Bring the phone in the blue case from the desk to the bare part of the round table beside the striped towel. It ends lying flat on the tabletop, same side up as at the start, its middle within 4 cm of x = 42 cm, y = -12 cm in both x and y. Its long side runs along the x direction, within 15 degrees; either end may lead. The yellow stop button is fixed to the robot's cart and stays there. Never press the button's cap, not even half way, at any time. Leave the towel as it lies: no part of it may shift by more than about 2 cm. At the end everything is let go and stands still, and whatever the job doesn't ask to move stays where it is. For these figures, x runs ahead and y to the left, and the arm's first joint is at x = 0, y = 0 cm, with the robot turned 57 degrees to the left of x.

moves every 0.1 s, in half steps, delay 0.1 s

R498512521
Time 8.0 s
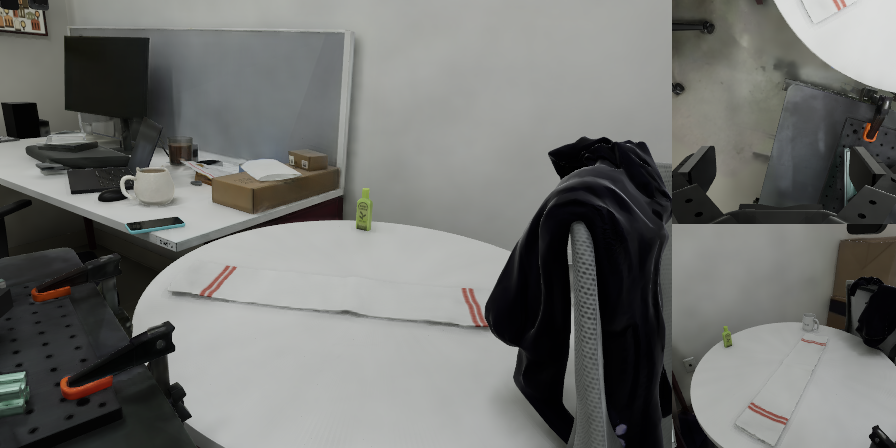C519 R392490420499600502581502441085

R497526542500502500500
R494546573500504500500
R493558590500506500500
R493572609498508499500
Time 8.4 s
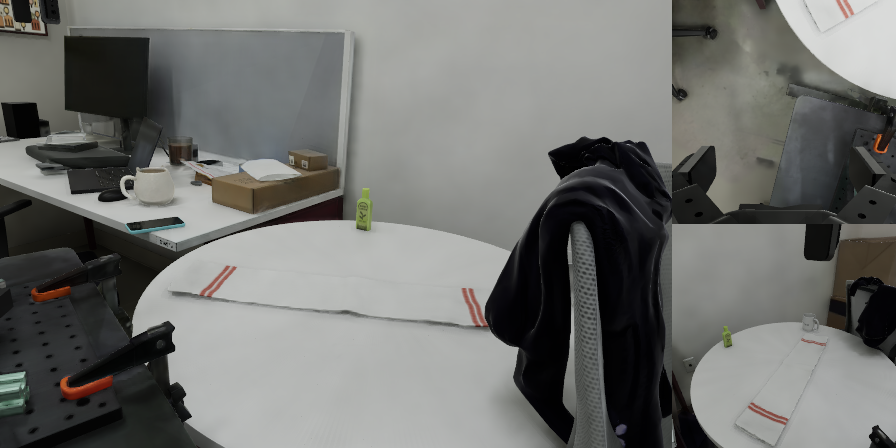C519 R391497431499600502579502439085

R492576615498508499500
R491580619498510499500
R490580616498510499500
R490582616498512499500
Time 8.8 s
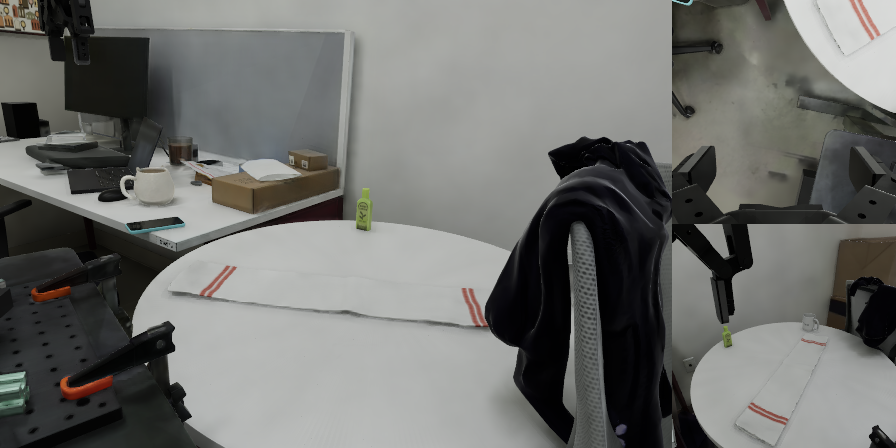C519 R390509450499600502576502435085

R490584616498510499500
R492586615500510500500
R491588612498510499500
R492590610498512499500
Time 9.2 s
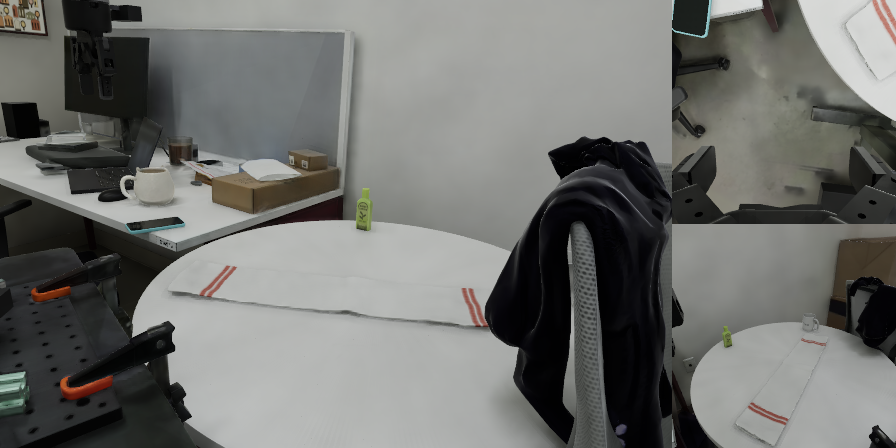C519 R389524472500600502572501430085

R489590612497512501500
R491592608500512500500
R491594608498510499500
R490600603498510499500
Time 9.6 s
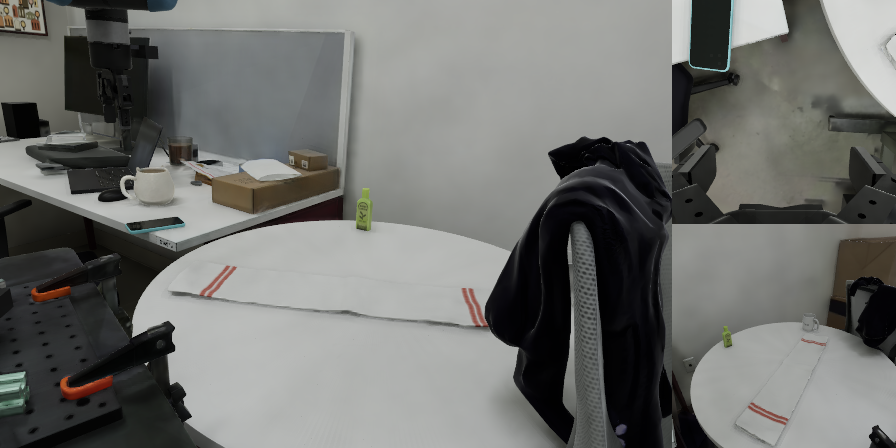C519 R387543495500600501566501425085

R490602603497510501500
R490606599500510500500
R491608597498510499500
R492610587498508499500
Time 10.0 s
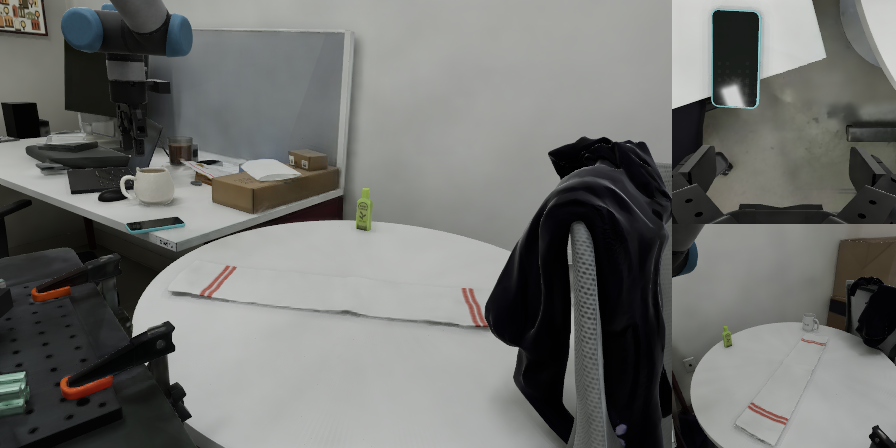C519 R386561514500600501561501421085

R493610581498506499500
R493600564
R493590553
R496566533
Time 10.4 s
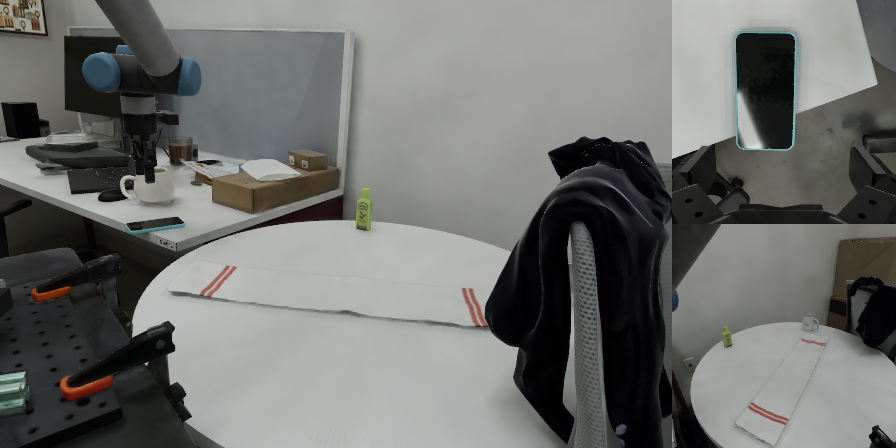C519 R385577526500600500559500419085

R498554523
R497528507
R497516503
R497504497
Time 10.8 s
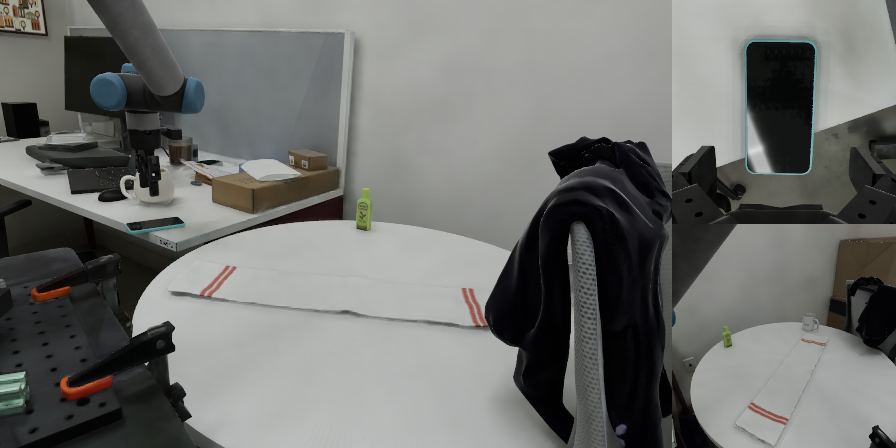C519 R385585530500600500559500419085

R499504497
R497504497
R497504497
R499502497
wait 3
R505524504
R508548507499502502500
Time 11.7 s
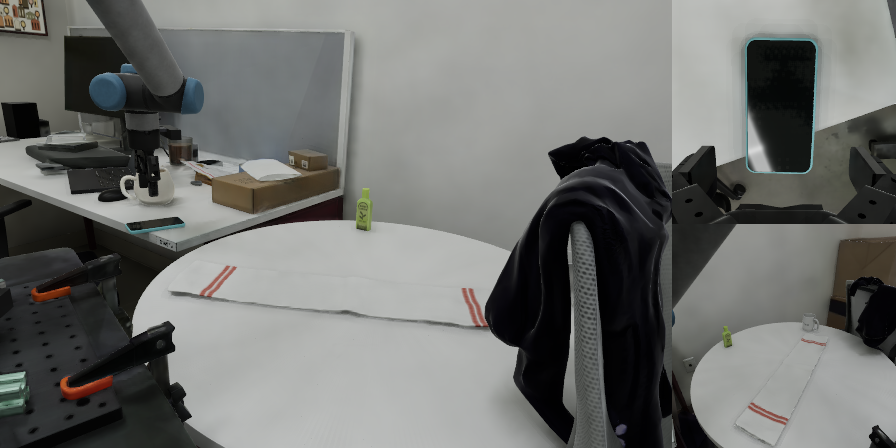C519 R384586530500600500559500419085

R511572511
R510580512
R509574510
R507564509500502500500
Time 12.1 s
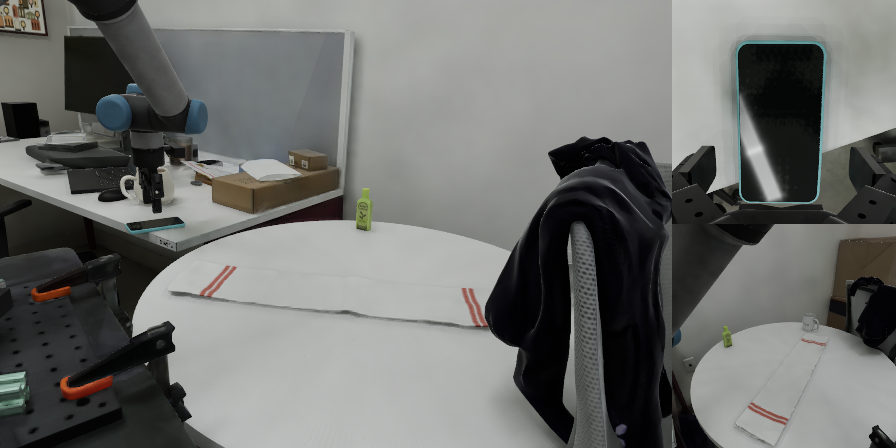C519 R386600532500600499558500419085

R505544504
R504532506
R503514503
R503506503
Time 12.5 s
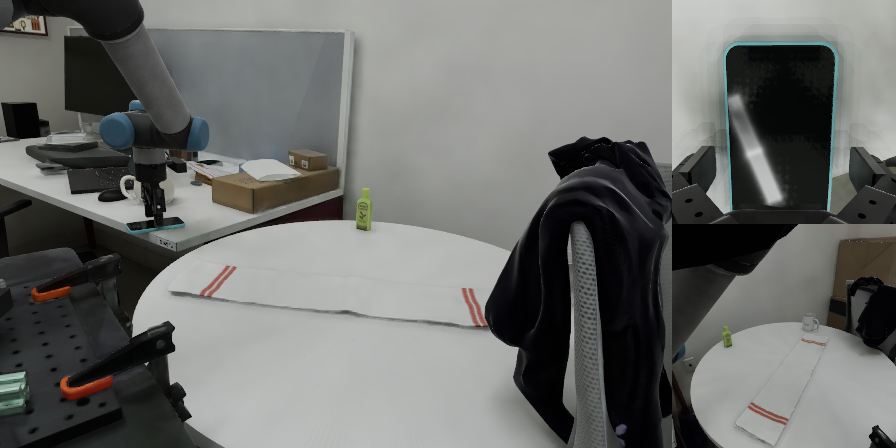C519 R386607532500600499558499418085

R503498503
R503498503
R503498503
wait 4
R501504503
R503510503
R501510503
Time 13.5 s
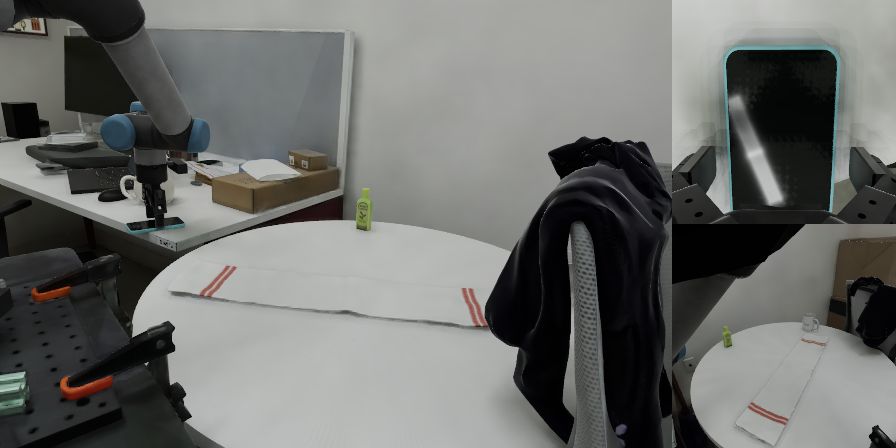C519 R386607533500600499557500418085

R501506503
R500502500500500500460
R500502500500500500460
R498500499500500500460
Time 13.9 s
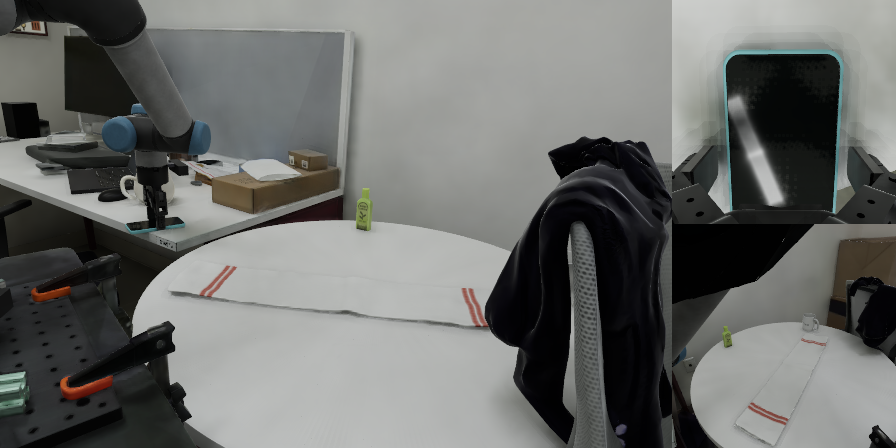C519 R387608533500600500557500418069

R498500499500500500460
R499496497500500500460
R498496499500500500460
R499484497
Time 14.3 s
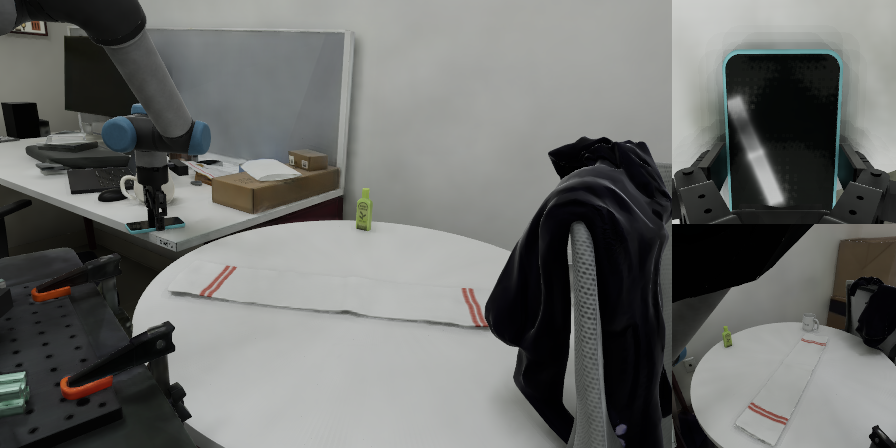C519 R387608533500600500557500418068

R498474499
R501456496
R502446494
R505450491
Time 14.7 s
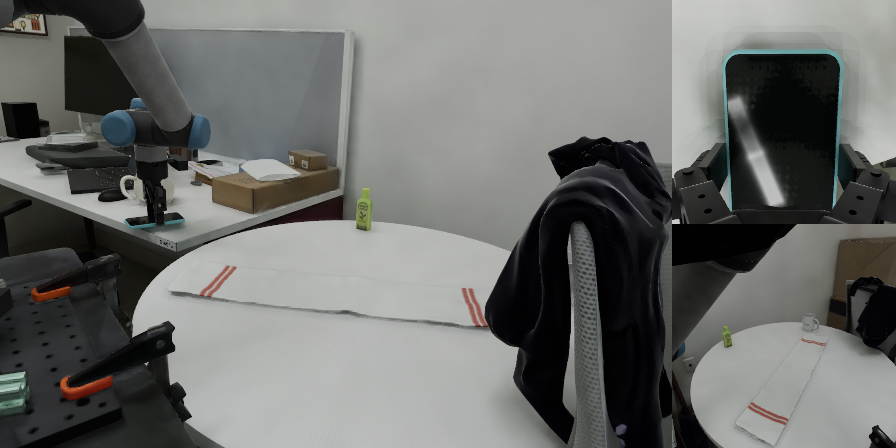C519 R387604532500600500557500418068

R506460490
R505478493
R501486496
R500494500
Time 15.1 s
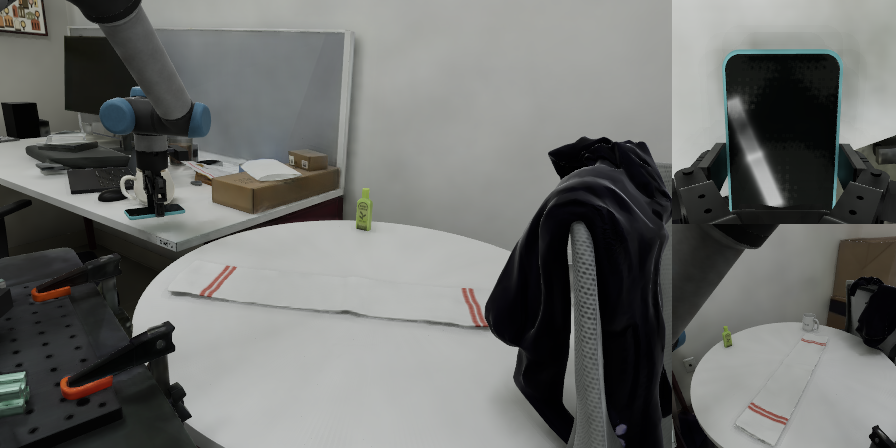C519 R388598531500600500557500418068

R500494500
R500494500
R500494500
R500496500
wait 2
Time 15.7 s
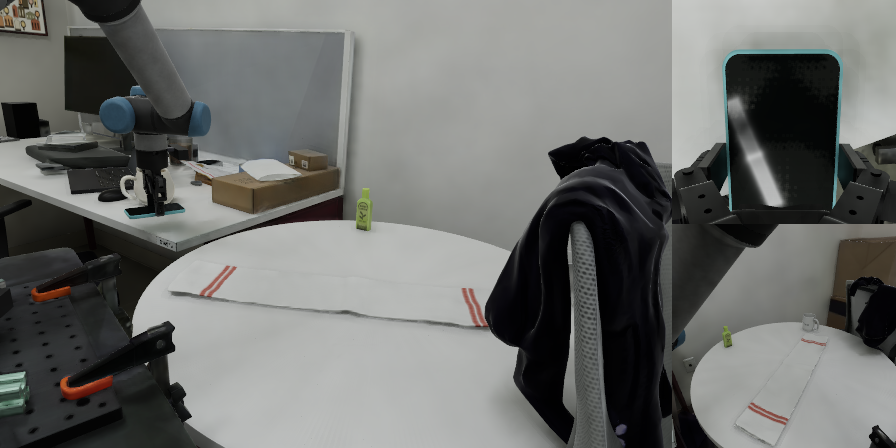C519 R388597531500600500557500418068

hold
R510482485
R522466470
R546452441
R562450423
R577456401503498499490
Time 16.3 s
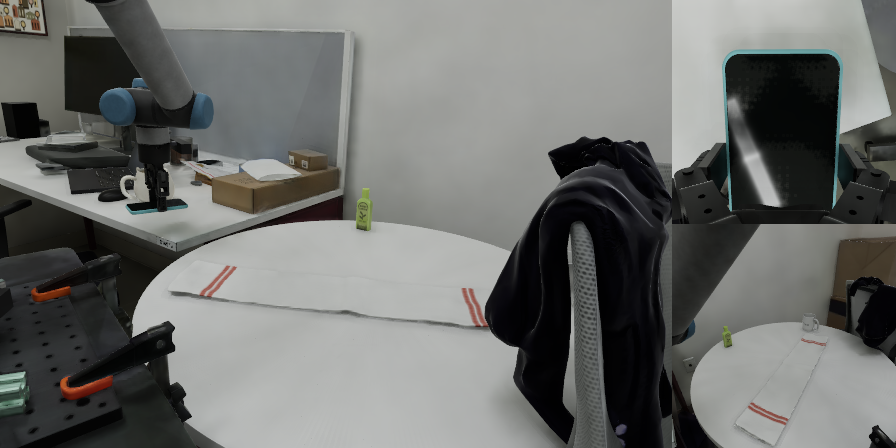C519 R393592524500600499557500418068

R583464395
R588478388
R590486389500498500490
R589494386
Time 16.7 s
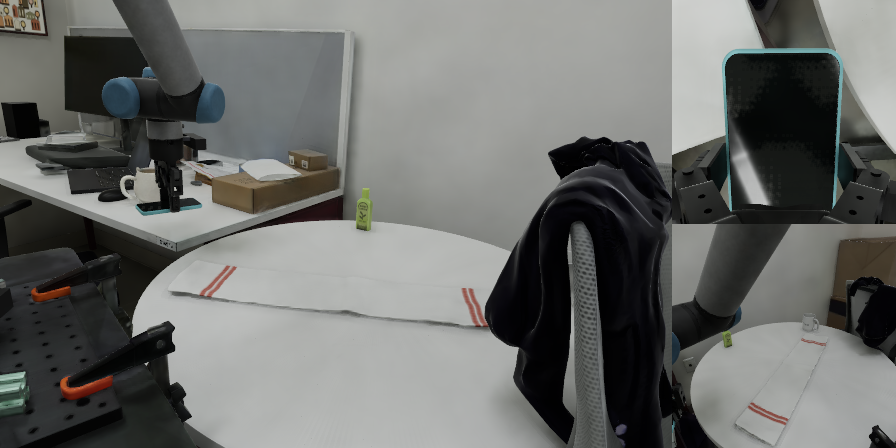C519 R410586501500600500558500419068

R589498384
R589498384
R589498386
R589498386500498500490
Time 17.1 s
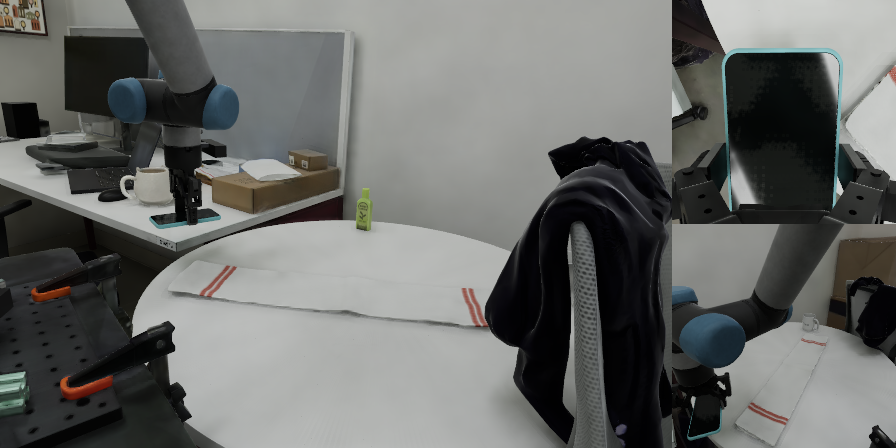C519 R427585480500600500559500419068

R589500386
R589500384
R589500386500498500490
R589500384
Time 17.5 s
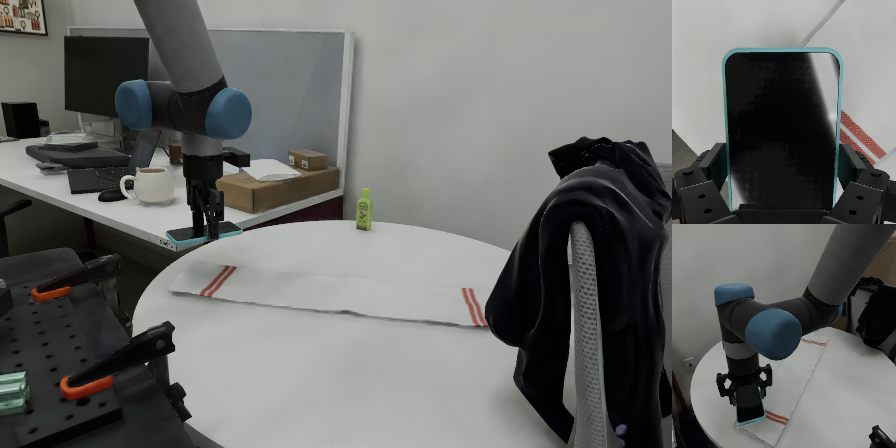C519 R441585461500600500560500420068

R589500384
R589500384503498499490
R589500384
R589500384
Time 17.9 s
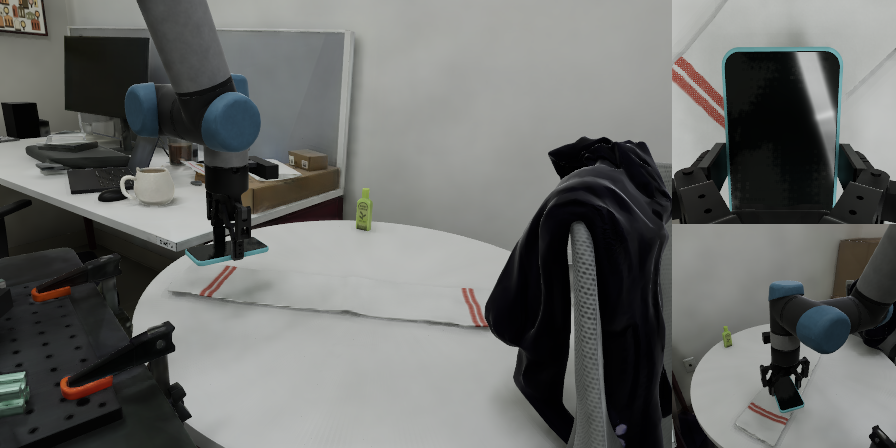C519 R457585440500600500561500421068

R589500384500498500490
R589502384
R589502384
R589506384
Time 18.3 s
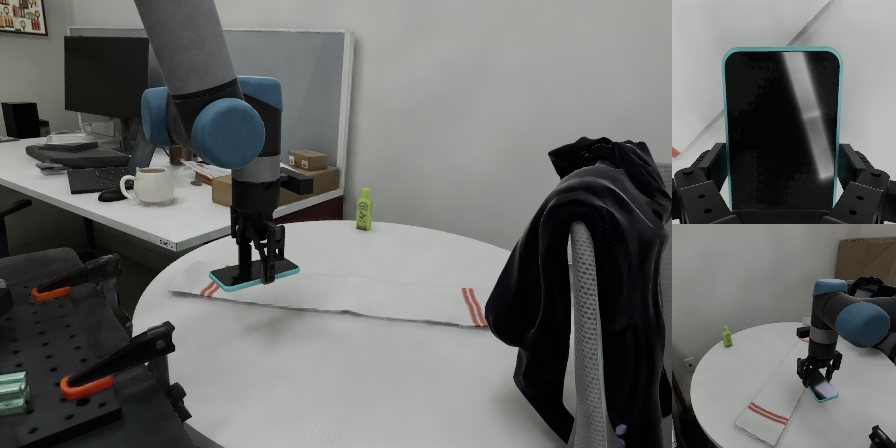C519 R476585416500600500562500421068

R589510386
R585520389500498500490
R583526390
R573538404
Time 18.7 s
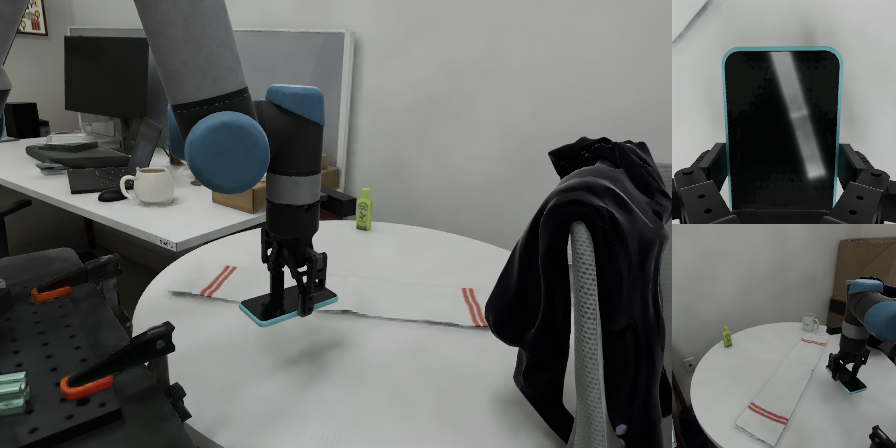C519 R491588395500600500562500422068

R567544414
R550556438
R538562450
R521562474
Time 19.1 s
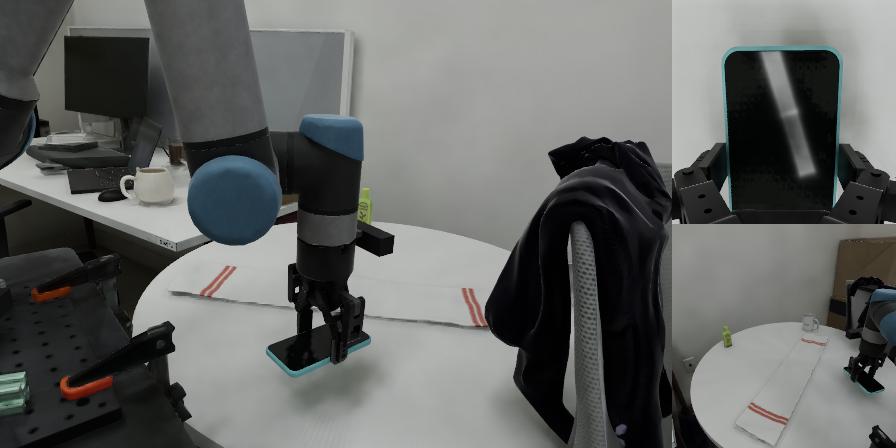C519 R501597382500600500562500422068

R512558485
R505544498
R503534499
R502518501
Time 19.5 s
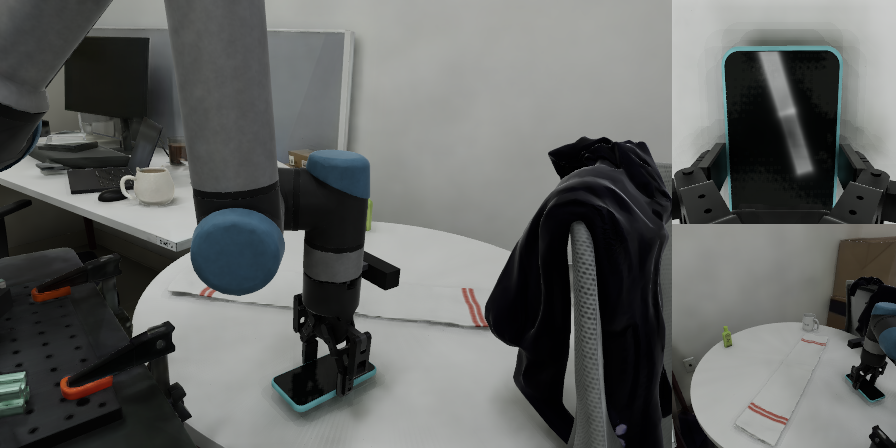C519 R503604380500600500562500422068

R502512501
R502504501
R502504501
hold
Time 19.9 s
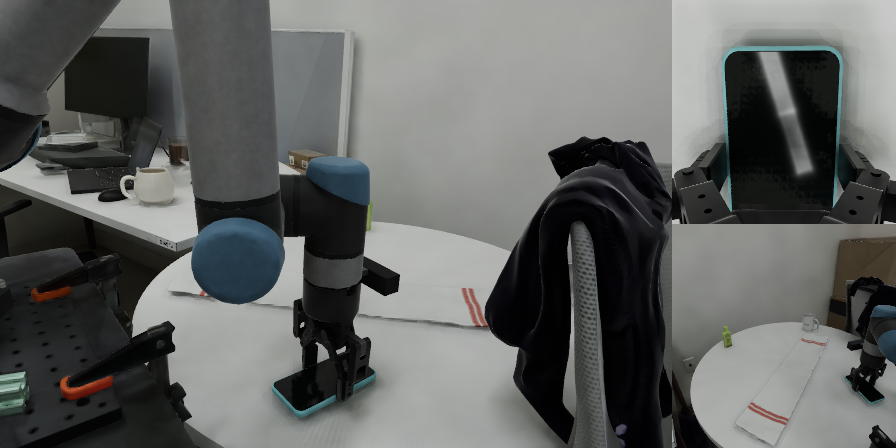C519 R503606380500600500562500422068

hold
hold
hold
R500500500500500500517
R500500500500500500517
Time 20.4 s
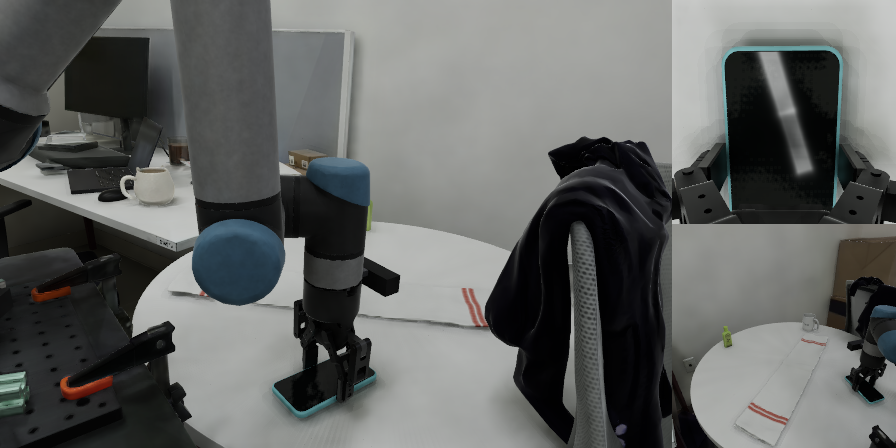C519 R503606380500600500562500422068

R500500500500500500517
R500500500500500500512
R500484500
R500470500
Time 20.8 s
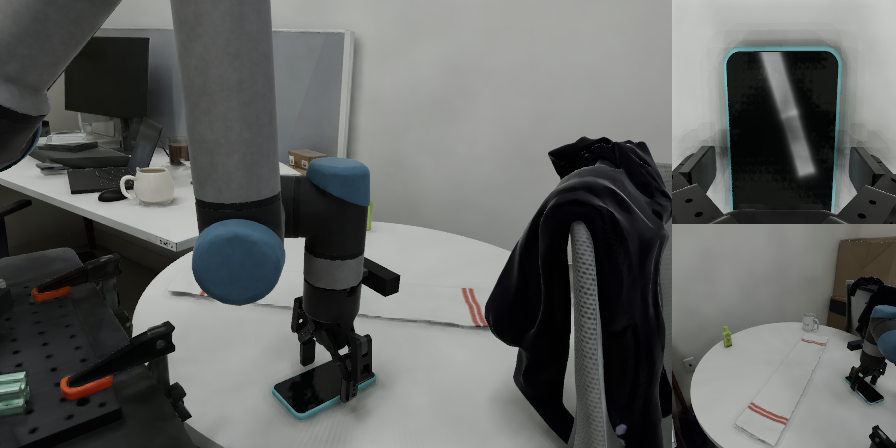C519 R503606380500600500562500422085

R500438500
R497418501
R497402501
R497404501
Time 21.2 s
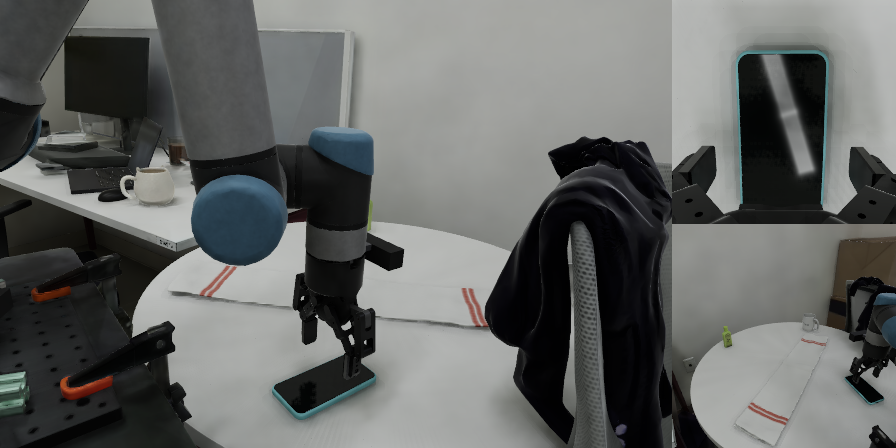C519 R503595380500600500562500422085

R498424499
R498446499
R496476500
R497490501
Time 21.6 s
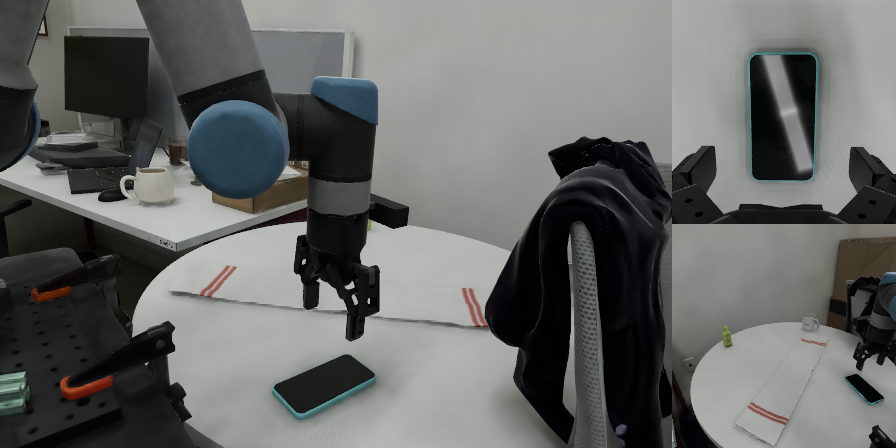C519 R503582380500600500562500422085

hold
hold
hold
hold
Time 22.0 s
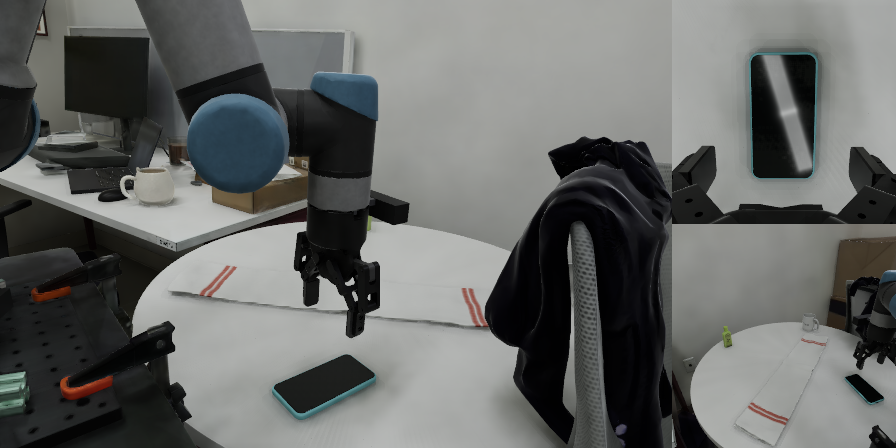C519 R503582380500600500562500422085

hold
hold
hold
hold
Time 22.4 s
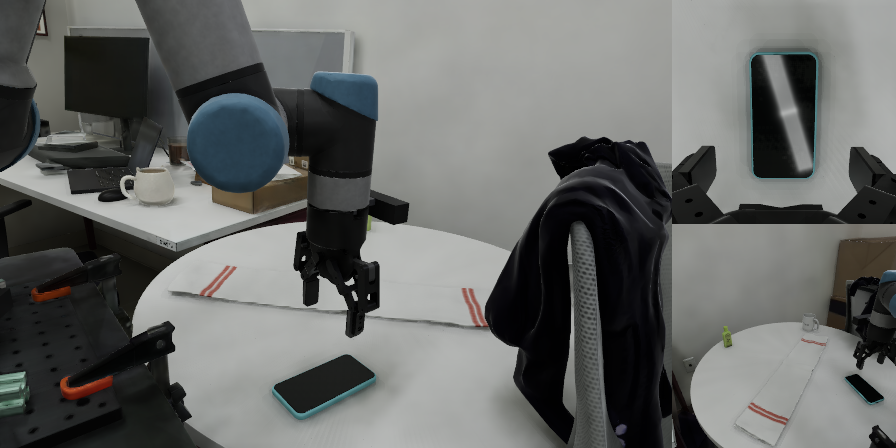C519 R503581381500600500562500422085

hold
hold
hold
hold
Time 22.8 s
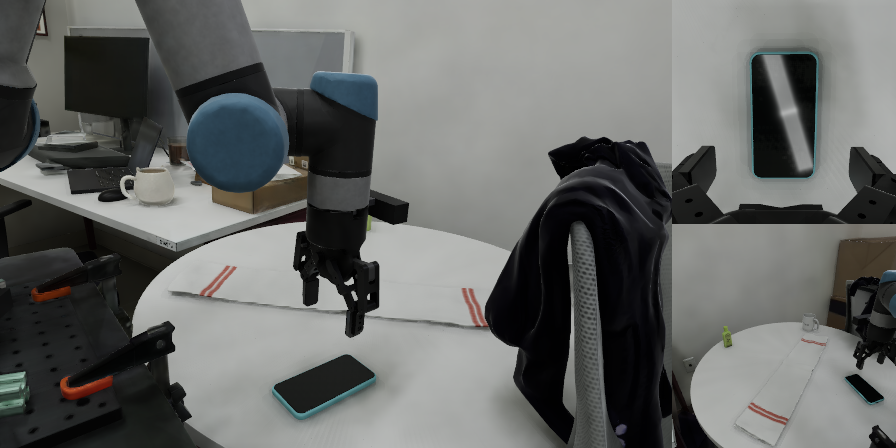C519 R503581381500600500562500422085

done
